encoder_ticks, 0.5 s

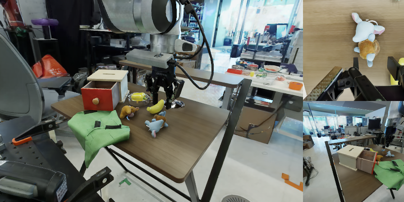R joints -21 41 21 -104 -25 142 10, 641 -6 82, -1 -1 -100, -10 100 -1, 52. Camera 239 -348 323, 66 64 -40, 71 -71 3
1811,2520,2291,861,1765,3663,2158,52

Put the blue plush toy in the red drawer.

1816,2563,2281,879,1755,3701,2159,52
